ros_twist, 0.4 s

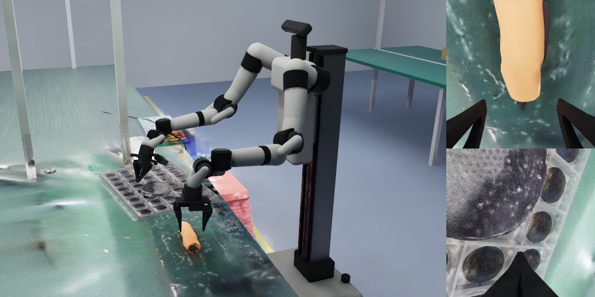R 617 -86 48, 41 40 -82, 70 44 56, 0. L 545 405 77, 10 16 -98, -98 16 -7, 67. Camera 916 1698 826, -32 -88 -34, -94 34 0

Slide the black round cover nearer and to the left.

right_twist: {linear: {x: -0.001, y: 0.000, z: -0.038}, angular: {x: 0.00, y: 0.00, z: 0.00}}
right_gripper: {position: 0.000}
left_twist: {linear: {x: 0.003, y: 0.002, z: -0.040}, angular: {x: 0.00, y: 0.01, z: 0.03}}
left_gripper: {position: 0.067}
